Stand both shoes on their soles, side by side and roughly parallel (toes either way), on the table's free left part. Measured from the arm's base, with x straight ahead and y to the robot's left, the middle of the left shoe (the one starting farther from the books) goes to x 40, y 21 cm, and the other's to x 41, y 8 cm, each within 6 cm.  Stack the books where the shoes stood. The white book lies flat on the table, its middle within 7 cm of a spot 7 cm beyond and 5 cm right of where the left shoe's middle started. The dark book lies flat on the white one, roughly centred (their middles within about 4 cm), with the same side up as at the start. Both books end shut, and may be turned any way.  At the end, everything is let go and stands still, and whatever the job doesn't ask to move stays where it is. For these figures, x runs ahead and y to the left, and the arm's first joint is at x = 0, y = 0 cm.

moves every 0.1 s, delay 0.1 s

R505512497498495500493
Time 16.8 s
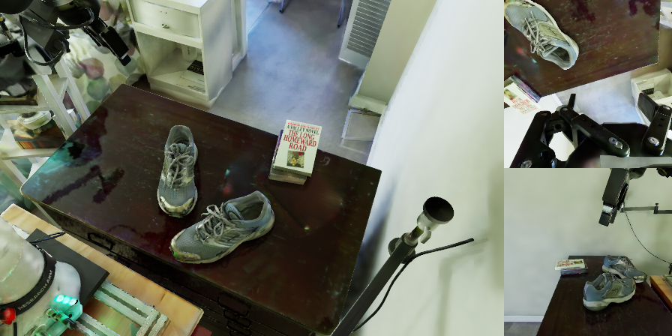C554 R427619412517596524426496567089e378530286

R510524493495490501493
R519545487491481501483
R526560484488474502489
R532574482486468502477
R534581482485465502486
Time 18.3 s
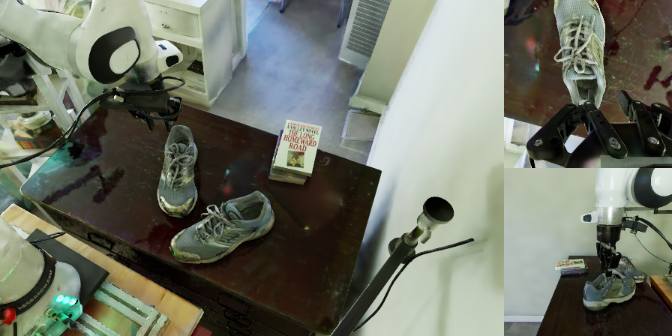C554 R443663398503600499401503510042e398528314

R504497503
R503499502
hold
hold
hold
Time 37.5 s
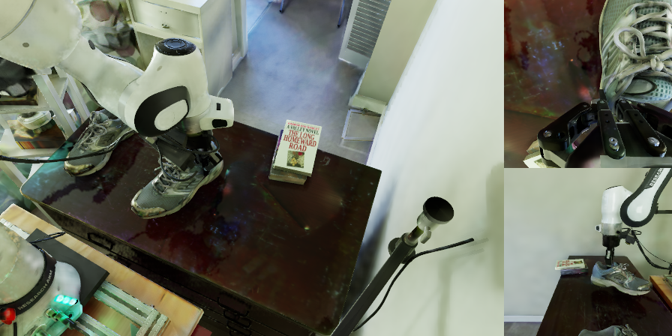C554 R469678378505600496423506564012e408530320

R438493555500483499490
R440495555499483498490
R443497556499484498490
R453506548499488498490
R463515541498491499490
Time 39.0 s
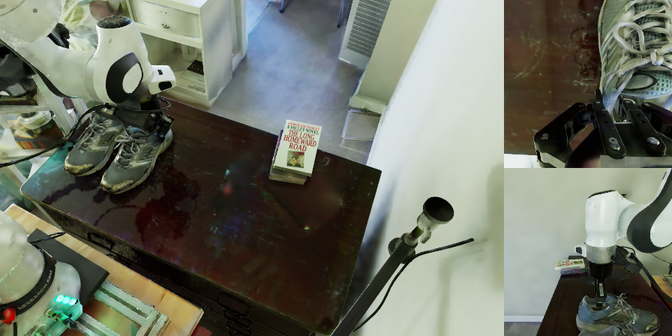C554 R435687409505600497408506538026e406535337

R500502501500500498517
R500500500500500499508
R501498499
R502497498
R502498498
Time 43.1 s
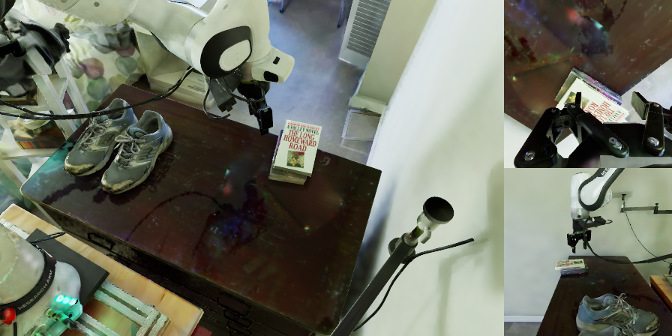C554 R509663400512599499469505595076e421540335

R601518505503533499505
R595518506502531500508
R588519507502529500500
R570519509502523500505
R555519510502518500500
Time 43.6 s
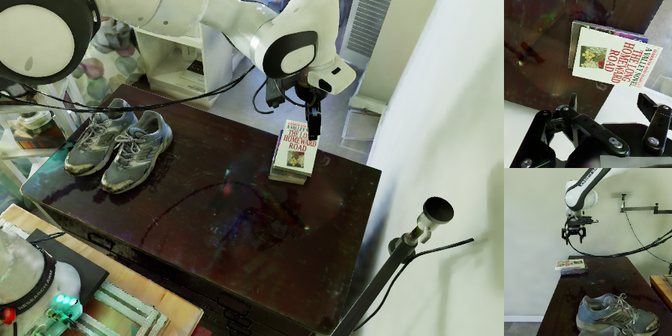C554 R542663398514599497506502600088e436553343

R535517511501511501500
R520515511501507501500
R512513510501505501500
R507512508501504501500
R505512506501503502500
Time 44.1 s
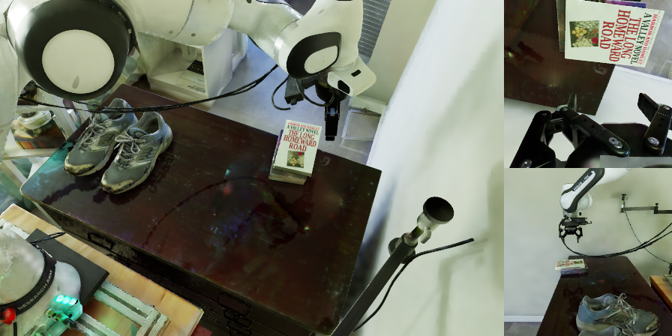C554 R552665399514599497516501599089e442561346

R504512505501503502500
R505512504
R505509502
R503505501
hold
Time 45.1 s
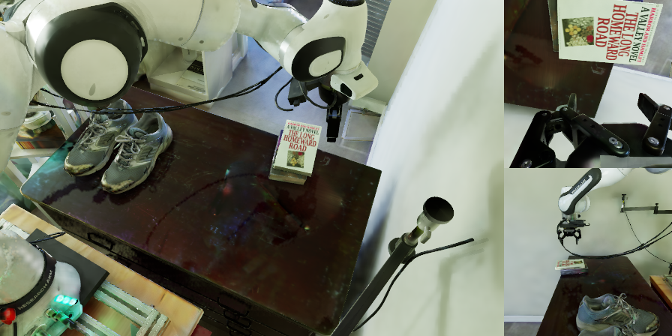C554 R554668400513599497519501598089e444565348

R497499499
R497499499
R497499499
R497499499
R497499499
R497499499
R497499499
R498500499
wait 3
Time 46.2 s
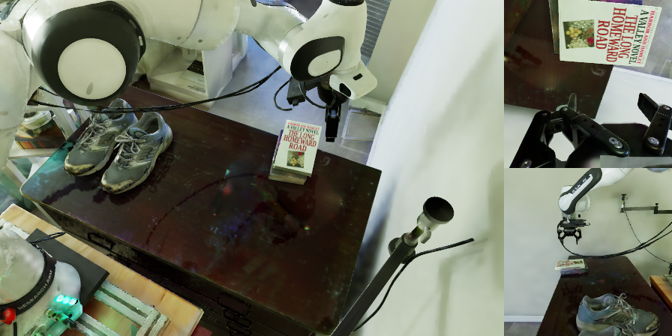C554 R553668400512599497519500598089e444565347

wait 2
R505510502
R508520504499500498500
R512530505
R517539507499501497500
R520543509500501496500
R523545510500501495500
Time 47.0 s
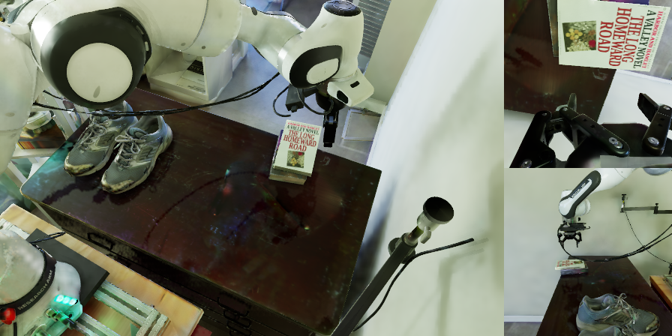C554 R553674400512599496519501598089e445567348

R522548510500501496500
R519551510500501496500
R517547509500501497500
R515542509501501497500
R514537509501501497500
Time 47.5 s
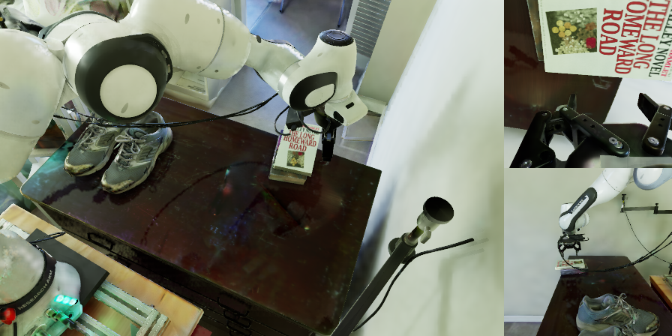C554 R555691401513599495519502598089e449577351

R513535509501501497500
R506527510502500500500
R499520511502500502500
R493511512503500504500
R488505511503500505500
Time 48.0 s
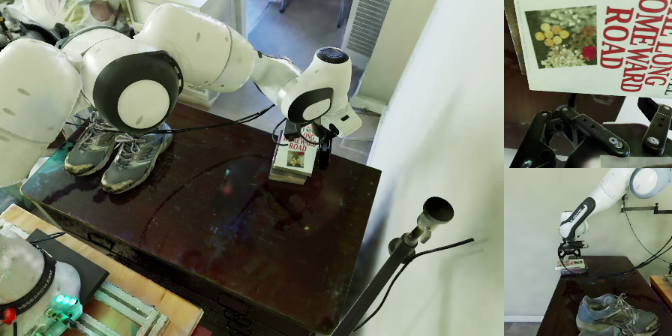C554 R554700401512599495520502598089e451583352

R483502510502499507500
R479500508502498508500
R474498510501492508500
R470498511501486507500
R460498512501476506500
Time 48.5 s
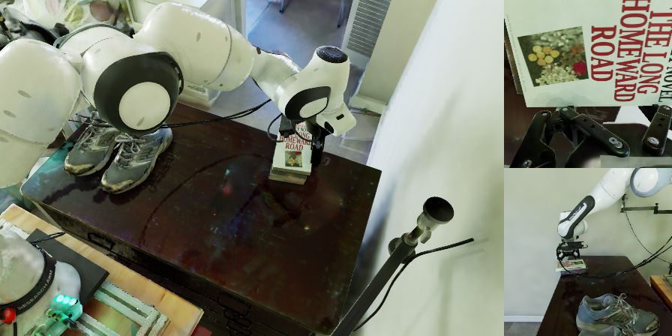C554 R547701406505600498517501599089e451582352

R452499513500468506500
R443499509499460504500
R439499505499456502500
R437499496499454500500
R436499488499453499500
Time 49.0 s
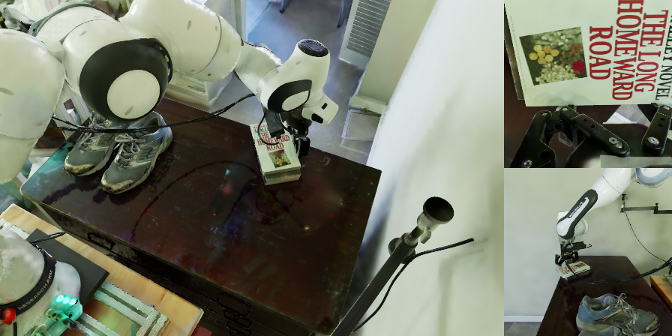C554 R530701412499600501475499597089e448574351

R437499478499453498500
R439498471499453498500
R442498463499453499500
R446497457499453499500
R452497450500453499500
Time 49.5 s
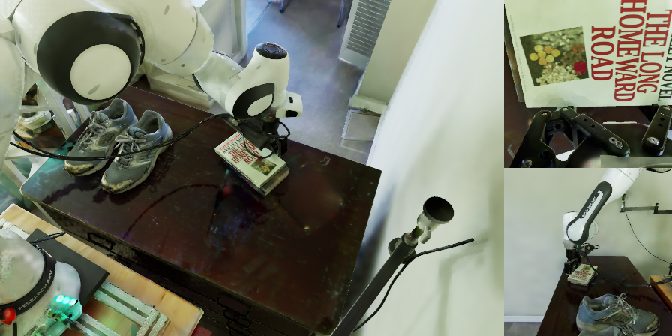C554 R508701408499600500425499567089e441561346

R457497446500453498500
R465497444500456498500
R471497445500458498500
R480497448500466499500
R489497451500473499500
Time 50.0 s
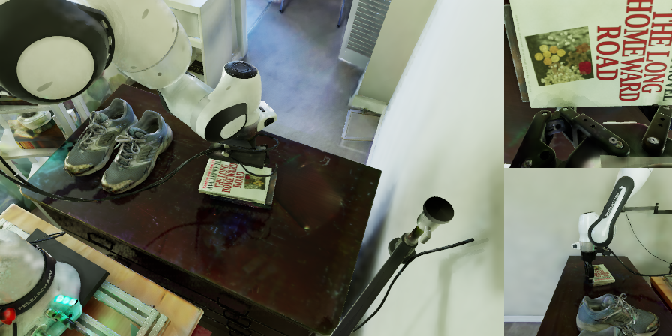C554 R493701393499600500402499521089e438551337

R499497446501482498500
R506497440501488498500
R511497433501493498500
R513497429500497498500
R515497433500501498500
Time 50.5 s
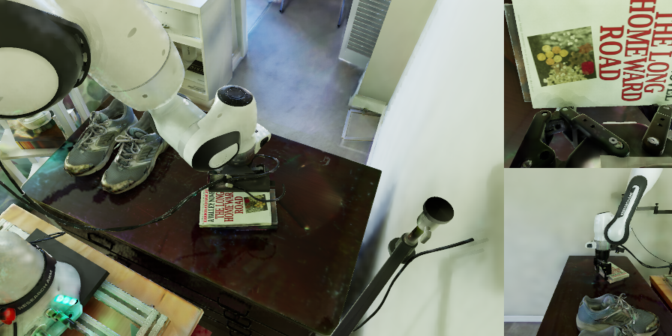C554 R491701371498600500400498498089e437545327

R516497438500505498500
R519497445500514497500
R522497450500522497500
R522497448500531498500
R521497446500537498500
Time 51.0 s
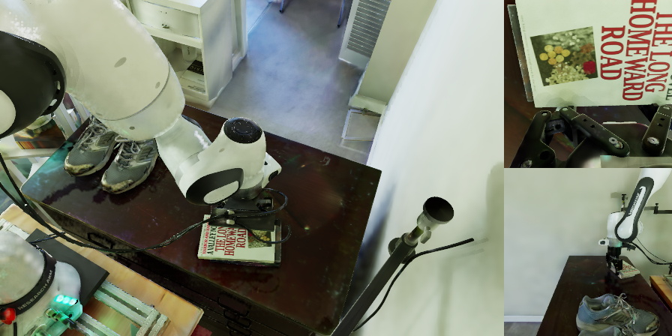C554 R495701350499600500401499512089e437543319

R517498448500536498500
R512498452500533498500
R508498460500528498500
R505498466500525498500
R504497472500521498500
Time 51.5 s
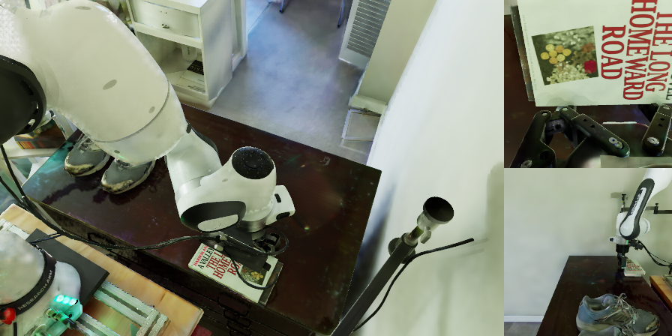C554 R498701334499600500413499549089e437542315

R504497476500518498500
R505498482500512498500
R505498488500508498500
R506499491499505498500
R506499493499504498500
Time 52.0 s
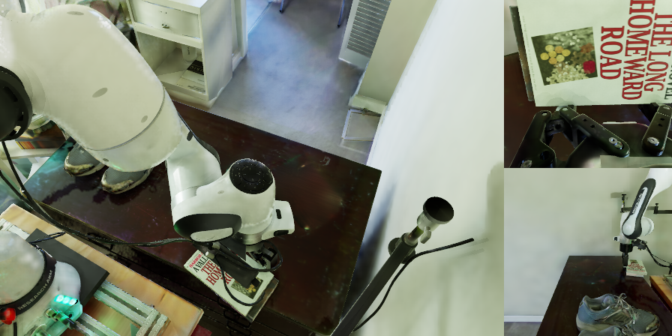C554 R498701328499600500421499561089e436541313

R506499493499504498500
R506499493499503498500
R505499495
R504499498
R502499500
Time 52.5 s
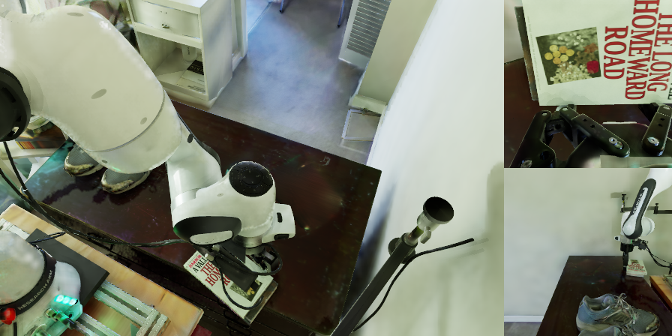C554 R499700326500600500423500564089e436541313

hold
hold
hold
hold
R502487503
R503474504
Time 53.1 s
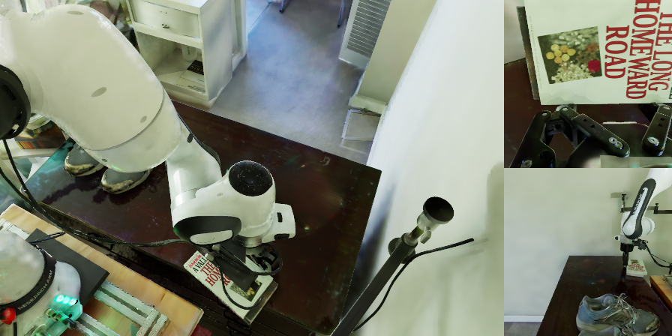C554 R499700326501600499423501564089e435540313

R504454506
R503439507
R498439506498500499500
R492446504495500496500
R480465501490500491492
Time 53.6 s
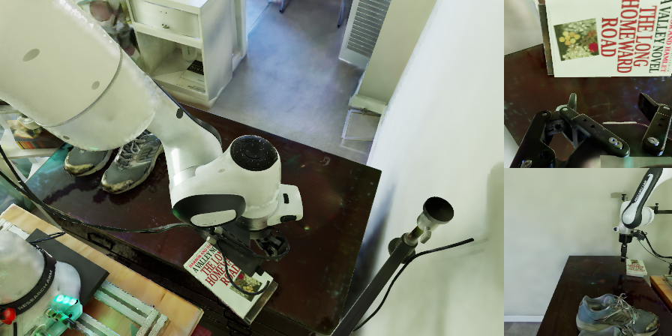C554 R503685329503600499423503564089e425534311

R469481499486500487492
R460495498482500481487
R456502499481500476493
R455504499479500473487
R454504499477500469493e478495507
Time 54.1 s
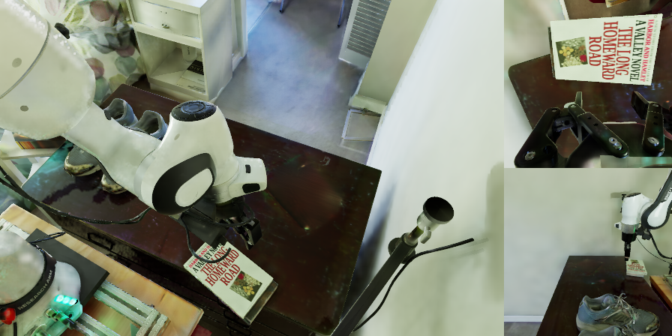C554 R492679330520596481426528561073e412530309

R453503499474499466488e481497515
R454501498471499462493e488500526
R460497499472498461489e496504533
R466495502474497462494e506508541
R477495506481497469494
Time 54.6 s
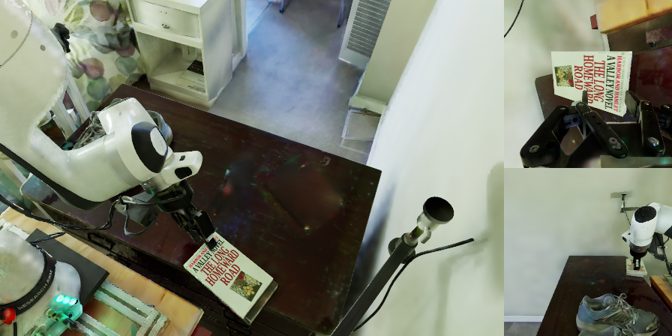C554 R474682328547576455441565548056e408529314

R487498508487497479500
R499501506493498488500
R505502504496499494500
R508502505497500497500
R509500507498499498500
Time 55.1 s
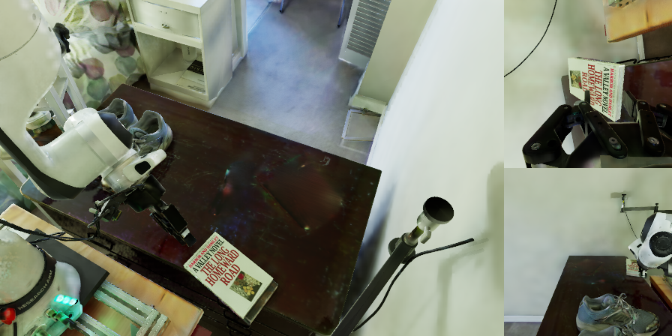C554 R467681328563557448456582537052e410531323

R509500507
R508501507
R506502506
R504502504
R502502502
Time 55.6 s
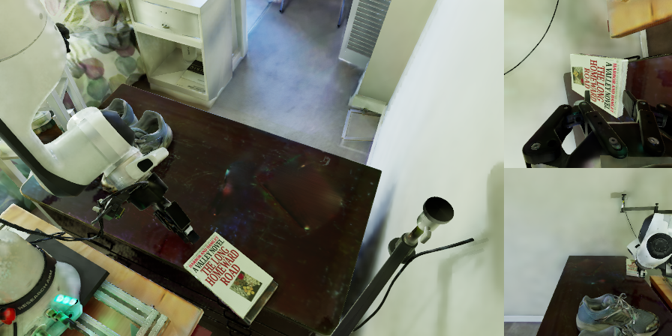C554 R469681330564556448457583536052e411532324

hold
R501500498
R501499498
R500499498
hold
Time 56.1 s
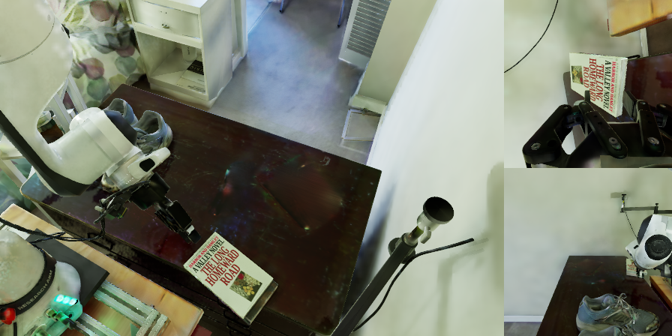C554 R469682330564555447457583535052e413532325

hold
hold
R500509499
R501519497
R502529496
R503535494
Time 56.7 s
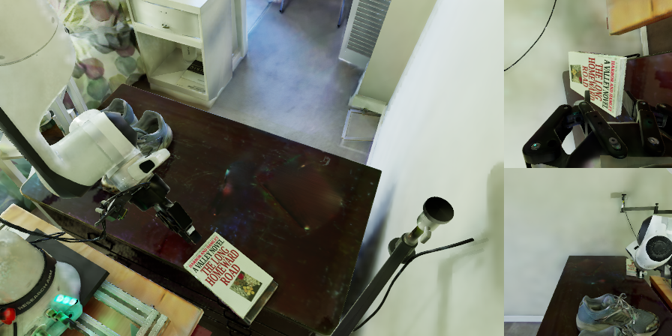C554 R470683330565555448457583535052e415533326

R506534493
R509532492
R513523490
R516516487
R517509486
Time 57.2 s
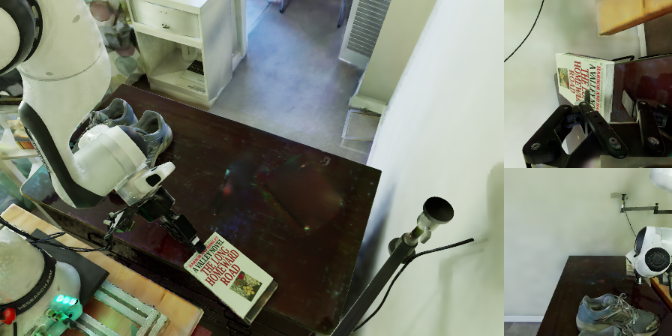C554 R471692328565556449457583535052e425539330

R517505485
R512503489
R507503493
R503504496
R501504498
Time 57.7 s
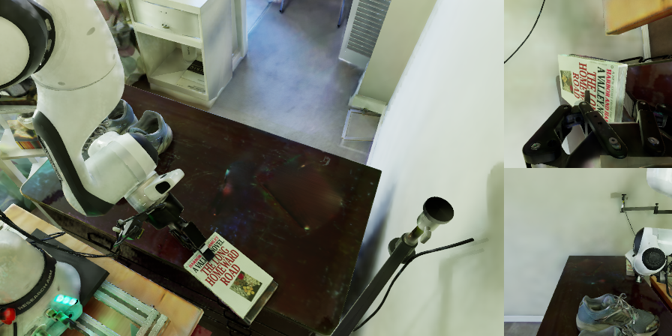C554 R476693324565555448458584535052e428540330

R500504499500500501460
R500503500500500501460
R499502501500500501460
R499501502500500501460
R499501502500500501463
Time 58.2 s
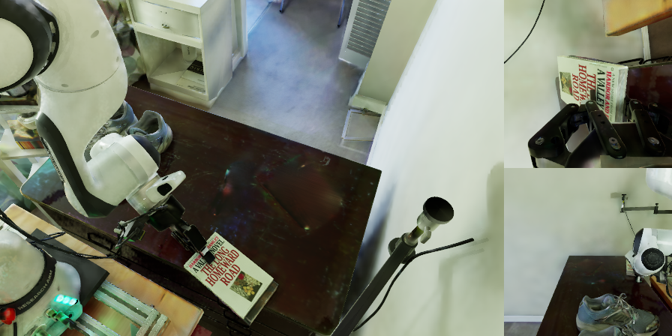C554 R477694323565555447458583535037e429541330

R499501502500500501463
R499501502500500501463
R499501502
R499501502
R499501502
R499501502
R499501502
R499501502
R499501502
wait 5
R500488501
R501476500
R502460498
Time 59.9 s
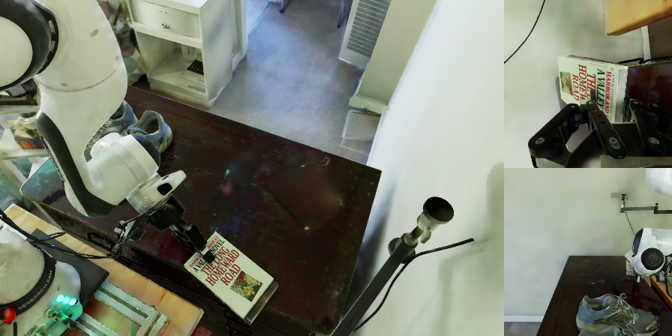C554 R477694324564555447458583535037e427540329

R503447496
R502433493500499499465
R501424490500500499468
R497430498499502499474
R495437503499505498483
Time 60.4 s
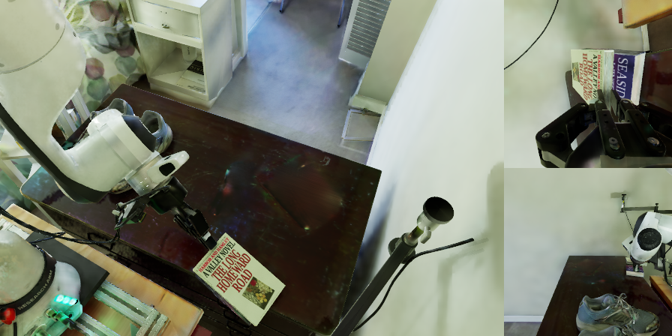C554 R479678327562558447455582537013e413532321

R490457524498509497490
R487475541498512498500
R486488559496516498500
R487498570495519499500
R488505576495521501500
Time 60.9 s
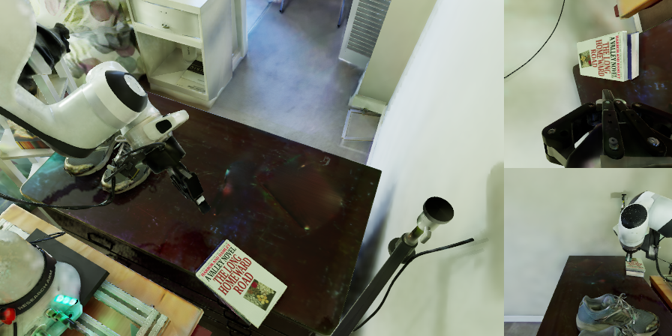C554 R477664343557559443461580545000e402529319

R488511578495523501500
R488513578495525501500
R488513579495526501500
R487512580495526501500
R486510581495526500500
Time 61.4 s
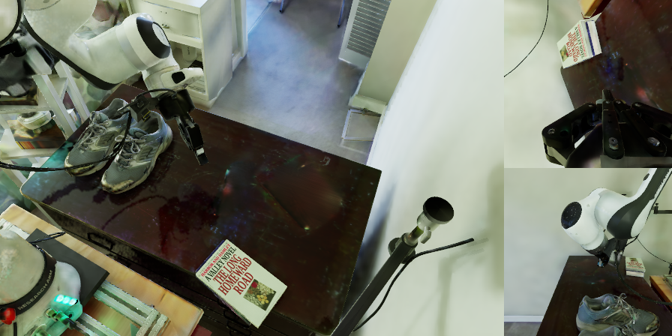C554 R473666376541561432471579554000e418541339

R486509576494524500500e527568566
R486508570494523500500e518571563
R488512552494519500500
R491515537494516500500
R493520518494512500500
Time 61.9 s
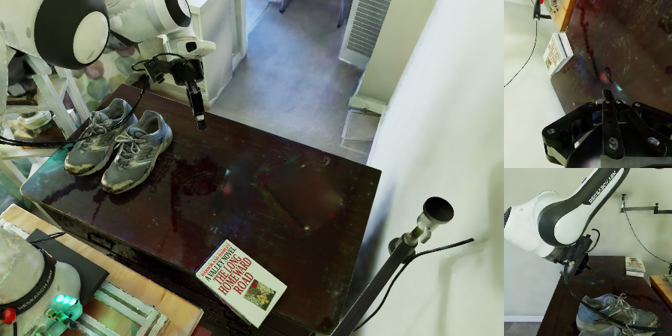C554 R469670404524562426482578560000e427560359

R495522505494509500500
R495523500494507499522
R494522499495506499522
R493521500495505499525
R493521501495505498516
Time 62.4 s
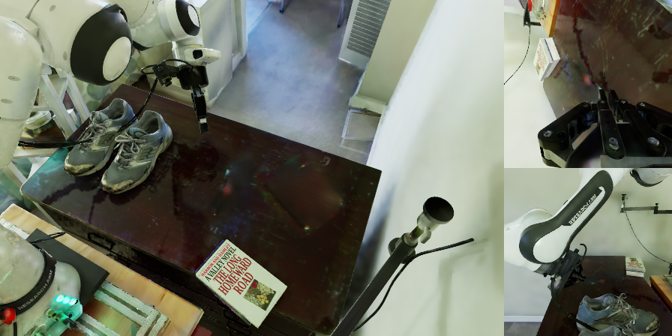C554 R469680410520562424484579560011e429572366

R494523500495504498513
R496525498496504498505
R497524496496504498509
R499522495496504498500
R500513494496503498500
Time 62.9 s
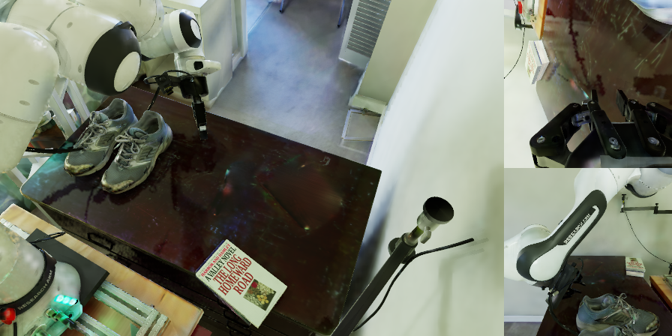C554 R467692412518561423484579559035e429581370

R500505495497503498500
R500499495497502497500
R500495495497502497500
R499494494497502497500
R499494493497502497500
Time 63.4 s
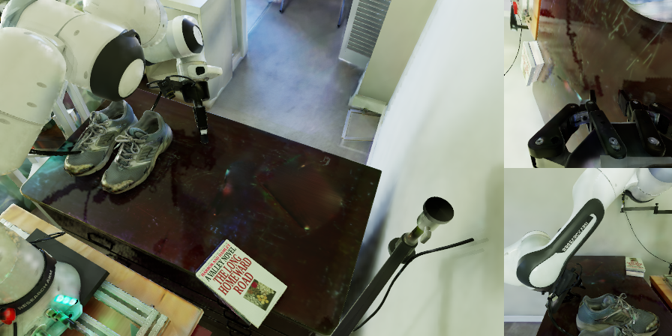C554 R467696412517561423485579559038e430585371

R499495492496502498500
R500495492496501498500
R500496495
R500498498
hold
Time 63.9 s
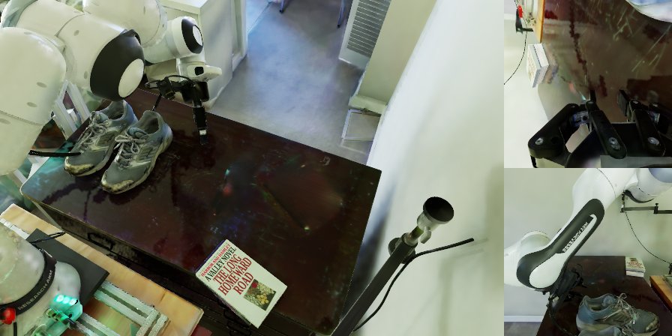C554 R467694411517559421487581557038e430585371

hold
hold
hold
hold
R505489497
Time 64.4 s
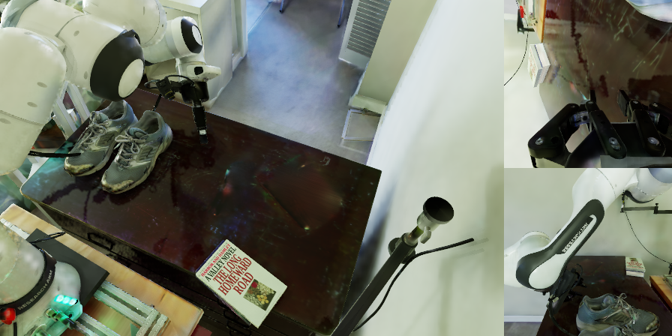C554 R467694411518558420488582557038e430584371

R509478493
R516462486
R521449479502499502500
R525450464504496504500
R527456450506493506500
R526473432508489507493
